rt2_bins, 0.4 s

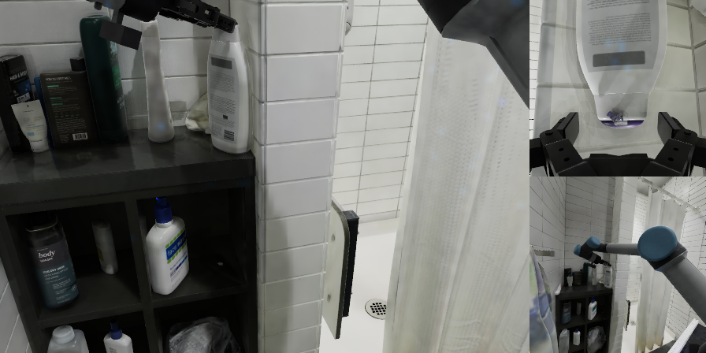R 677 230 512, 18 -91 -38, 98 19 1, 74. Camera -4 467 585, 81 -39 -44, -43 -90 0

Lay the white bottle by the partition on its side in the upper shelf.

0 129 124 126 130 129 125 153
